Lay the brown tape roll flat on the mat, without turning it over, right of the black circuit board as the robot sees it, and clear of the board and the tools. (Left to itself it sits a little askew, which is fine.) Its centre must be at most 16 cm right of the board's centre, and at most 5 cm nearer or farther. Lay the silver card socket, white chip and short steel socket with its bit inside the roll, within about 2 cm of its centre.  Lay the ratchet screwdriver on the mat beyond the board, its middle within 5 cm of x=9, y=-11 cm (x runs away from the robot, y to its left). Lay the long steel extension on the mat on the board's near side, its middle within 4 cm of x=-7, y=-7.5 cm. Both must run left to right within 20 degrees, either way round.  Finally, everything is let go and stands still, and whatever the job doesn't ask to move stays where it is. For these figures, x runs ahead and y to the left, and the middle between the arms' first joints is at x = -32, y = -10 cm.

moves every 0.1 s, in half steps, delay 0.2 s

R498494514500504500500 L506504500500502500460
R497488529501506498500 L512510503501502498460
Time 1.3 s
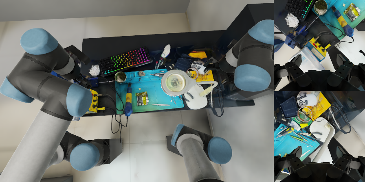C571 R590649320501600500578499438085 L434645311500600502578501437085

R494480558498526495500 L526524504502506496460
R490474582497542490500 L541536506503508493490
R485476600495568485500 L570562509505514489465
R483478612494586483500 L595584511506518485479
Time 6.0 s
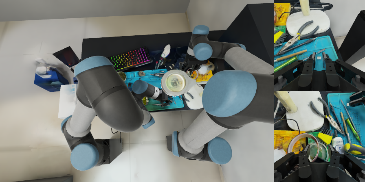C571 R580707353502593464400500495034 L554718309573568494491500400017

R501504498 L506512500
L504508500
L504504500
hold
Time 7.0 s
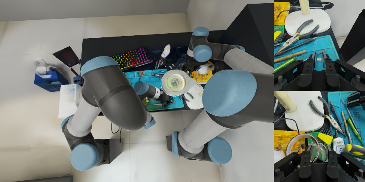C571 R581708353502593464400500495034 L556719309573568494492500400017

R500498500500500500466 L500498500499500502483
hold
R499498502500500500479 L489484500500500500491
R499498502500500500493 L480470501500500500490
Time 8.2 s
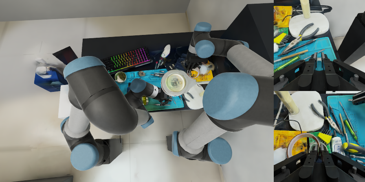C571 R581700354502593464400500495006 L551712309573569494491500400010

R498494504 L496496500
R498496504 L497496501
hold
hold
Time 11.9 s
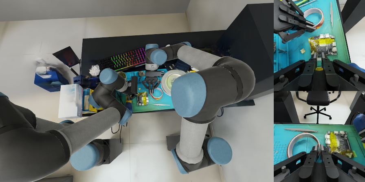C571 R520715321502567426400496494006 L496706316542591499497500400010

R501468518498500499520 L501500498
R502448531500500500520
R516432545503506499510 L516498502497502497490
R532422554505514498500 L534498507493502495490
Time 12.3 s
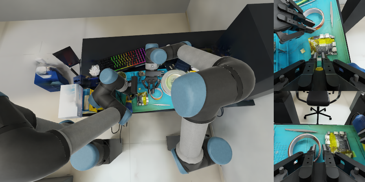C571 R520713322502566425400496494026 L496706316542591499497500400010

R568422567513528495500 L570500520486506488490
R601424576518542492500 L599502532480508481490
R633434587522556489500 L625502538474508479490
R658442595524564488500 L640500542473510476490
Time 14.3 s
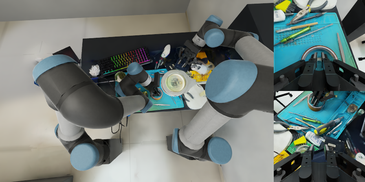C571 R570697366464587465431500572026 L533718320554582478490481402010

R504498502 L506498502
L504498502
hold
hold
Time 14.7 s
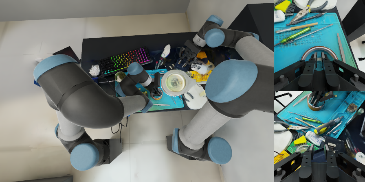C571 R570697366464587465431500573026 L534718321554582478489481402010

hold
hold
L496492500500500500514
L492482503500500500508
L483456506500500500508
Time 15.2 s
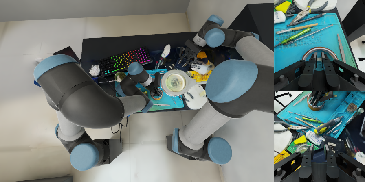C571 R570696366464587466431500573026 L534718321554582479489481402010

L474432511500500500508
L458422518501508498505
L447420524500516494500
L431438532503534488500
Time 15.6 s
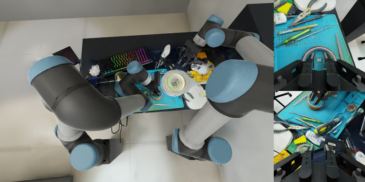C571 R570696366464587466431500573026 L532713321553582478489481402018

L418456538503550482500
L400472544503570476500
L388484547505586472500
L385488550506594470500
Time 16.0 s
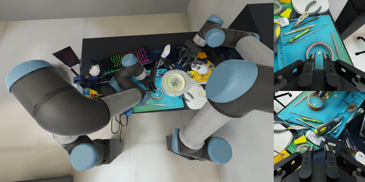C571 R570696366464587466431500573026 L524707325553580470473483405018

L383492548507598468500
L394496543506592470500
L402500538505584472500
L420512528503570477500
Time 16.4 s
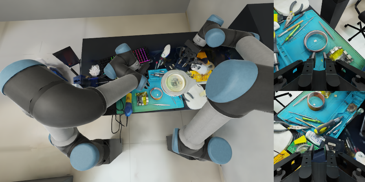C571 R570696366464587466431500573026 L511706331546575453437490423018

L434522519501558481500
L454528507501542487500
L472532499501528492500
L484526498500516494500
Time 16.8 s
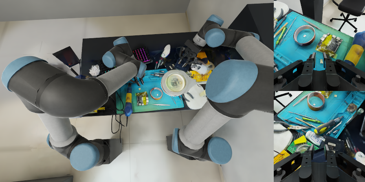C571 R570696366464587466431500573026 L502708334538572441417498444018

L491518496500508496500
L494510498
L496506500
L496504500
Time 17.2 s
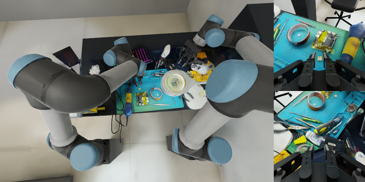C571 R570696366464587466431500573026 L500710333535571439413500450018

L496502500
hold
hold
hold
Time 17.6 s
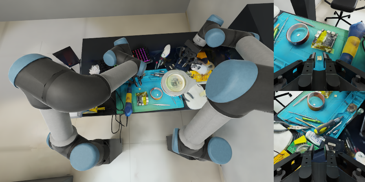C571 R570696366464587466431500573026 L500711333535571439413500450018

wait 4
L506514491501498503506
L510528485501496503506
L515540480501496503506
L516546476500496500506
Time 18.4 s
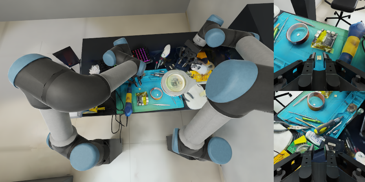C571 R570696366464587466431500573026 L500712333536571439414500450018

L515542480
L512536481
L510528487
L507522488
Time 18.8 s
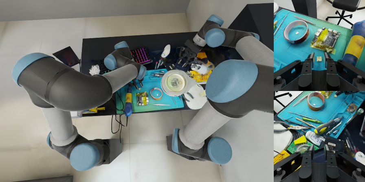C571 R570696366464587466431500573026 L501717331537571440415500448024

L506516491
L506514491
L505510493
L504506495
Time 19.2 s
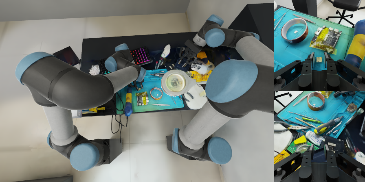C571 R570696366464587466431500573026 L502719330537571440415500448024

L504504495
L503504497
L503504497
L503504497
L503504497
L503504497
L503502497500502500476
L503500497500502500476
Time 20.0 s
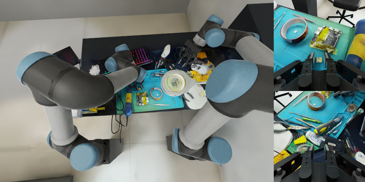C571 R570696366464587466431500573026 L502719330537571440415500448024

L503500497500502500476
L503500497
L498482506500502500485
L493468512502500501487
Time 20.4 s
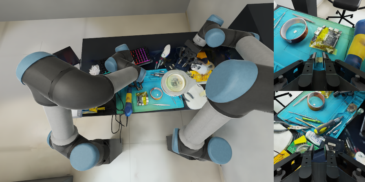C571 R570696366464587466431500573026 L502719330537571440415500448013

L489450521502500501487
L485436531502500501487
L488444525
L492458520
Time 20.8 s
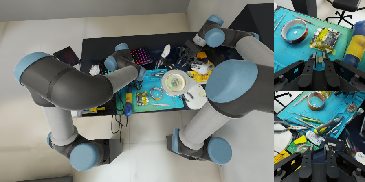C571 R570696366464587466431500573026 L501716331536571440415499448013

L495472513
L499482508
L500488506
L500490504
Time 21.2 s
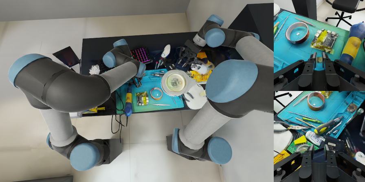C571 R570696366464587466431500573026 L500712333536571439415499448013

L500492504
L500494504
hold
hold
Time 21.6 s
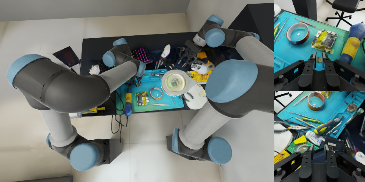C571 R570696366464587466431500573026 L500711333536571440415500448013

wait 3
L502492501499496502490
L503482503500490504490
L517478500501476513490
L529478499502464520490
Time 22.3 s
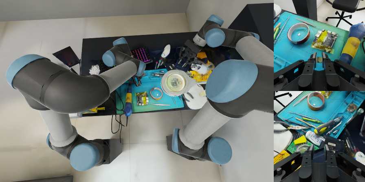C571 R570696366464587466431500573026 L500710334536572440415500448013

L542496491504446532490
L555512488506434539490
L560530486506426543490
L560544486505422545490
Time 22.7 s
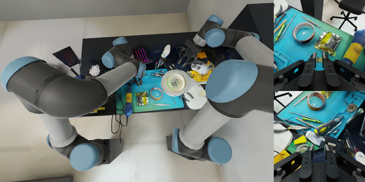C571 R570696366464587466431500573026 L503708334539576448425493434013

L564536481504426543490
L566526475505430541490
L575502464506434539490
L586480453508438540490
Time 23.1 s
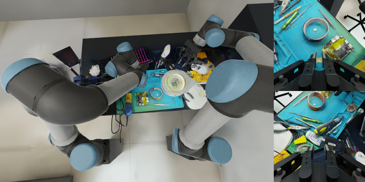C571 R570696366464587466431500573026 L511712333538584462452483414013

L589470446507444535490
L588464443507450531490
L578480446507460525490
L570496451505468519490
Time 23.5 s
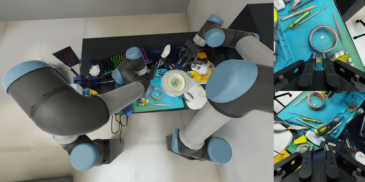C571 R570696366464587466431500573026 L521710328532591473478480405013

L553524461503478514490
L539548468503486510490
L527560476502494505490
L519566480
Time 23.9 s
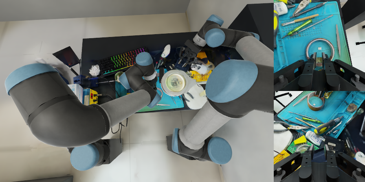C571 R570696366464587466431500573026 L528709323528594479492481402013

L511558483
L508546486
L505534489
L501524492
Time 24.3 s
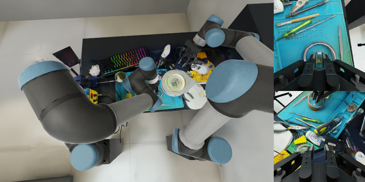C571 R570696366464587466431500573026 L531716321527594481493482402013

L499516493
L499512493
L499510493
L499510493
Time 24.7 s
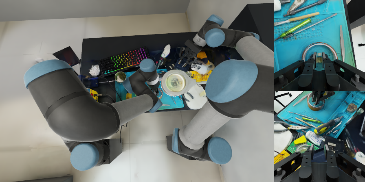C571 R570696366464587466431500573026 L531717321527594481493482402013

L499510493
L500508496
L499504497
hold
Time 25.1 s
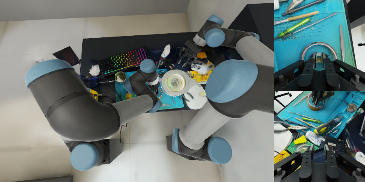C571 R570696366464587466431500573026 L531719320527594480493481402013

hold
hold
hold
L499488502500498500514
L497476503500498500508
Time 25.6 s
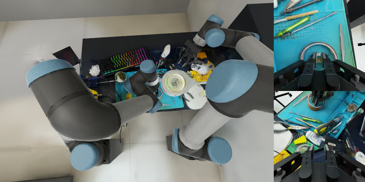C571 R570696366464587466431500573026 L531719320527594480493481402013

L493452508500500500508
L489430511500500500508
L491428522503500497505
L493434532505500493500
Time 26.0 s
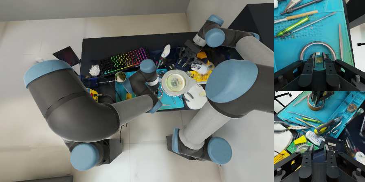C571 R570696366464587466431500573026 L530716320526594480494481402023

L500462552514502486500
L509490568522504479500
L516500582530506469500
L522502589537506463500
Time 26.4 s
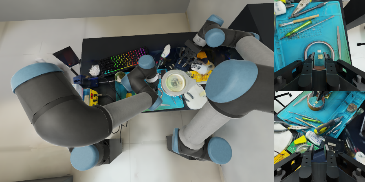C571 R570696366464587466431500573026 L529711323528594482493483402021

L527482593544508455500
L533462593550510451500
L542452588551510454500
L547448580550508458500
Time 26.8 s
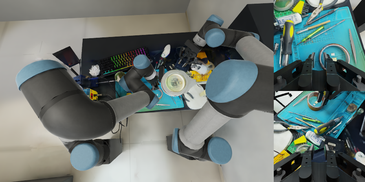C571 R570696366464587466431500573026 L533710335544590496488501401021

L545460564541506467500
L540474551532504474500
L527486535522502483500
L517494522513500490500
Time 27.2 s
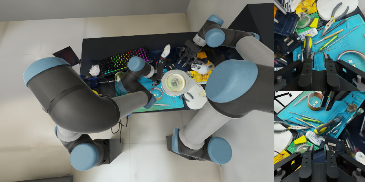C571 R570696366464587466431500573026 L539704343558581511487523404021

L510496513507500494500
L505496509
L504496506
L502496505
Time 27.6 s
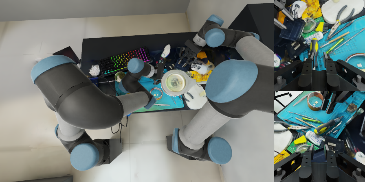C571 R570696366464587466431500573026 L540704346561578515487528405021

L503498503
hold
hold
hold
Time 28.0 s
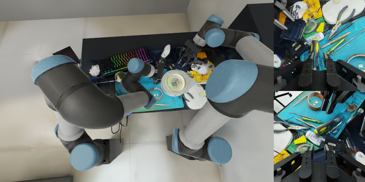C571 R570696366464587466431500573026 L541704346562577515487529405021

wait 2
L511502509500500500525
L527506519500500500525
L544522529500500500525
L557538536500500500525
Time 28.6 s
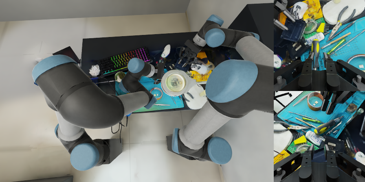C571 R570696366464587466431500573026 L542704347562577515488529405021

L559554530500500500515
L557564525
L545562516
L537558511
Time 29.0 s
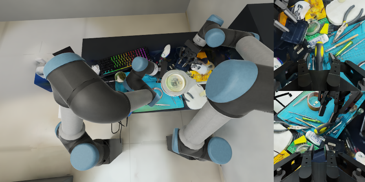C571 R570696366464587466431500573026 L548708351562577515488529405046

L527544507
L521532502
L513520501
L509512499
